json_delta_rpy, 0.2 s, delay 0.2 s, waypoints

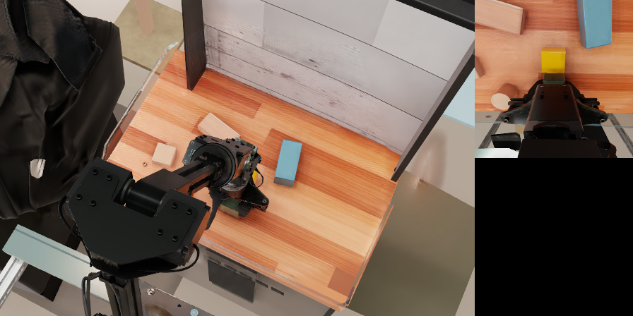R 232 -7 25, 0 0 -100, 0 -100 0, 29. Camera -17 -130 887, 33 16 -93, 42 -91 0

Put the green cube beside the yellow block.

{"arm": {"position": {"x": -0.5, "y": 0.6, "z": -2.1}, "rotation": {"roll": 0.0, "pitch": -0.2, "yaw": 0.0}, "grip": 0.78}}
